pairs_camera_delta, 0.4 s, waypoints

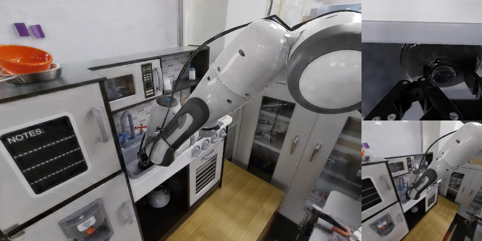R -134 168 766, -27 67 69, -69 36 -62, 52. Camera 732, -4 -87 -48

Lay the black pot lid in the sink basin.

position x=+3 y=-3 z=+1 rotation rx=+0.4 ry=+0.1 rz=+0.0 grip=-1
